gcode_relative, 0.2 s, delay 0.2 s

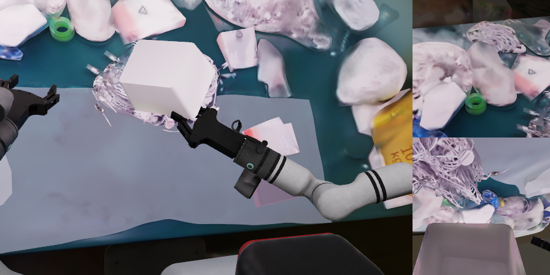R 351 59 285, 57 79 -22, -78 61 15, 12. L 419 328 225, 78 -21 -60, -26 -97 0, 64. Camera 153 197 858, 24 -30 -92, -8 -95 29

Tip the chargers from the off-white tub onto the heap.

T1 G91 G1 X-23.0 Y11.0 Z-2.7 A-1.7 B-1.2 C5.4 S0.0
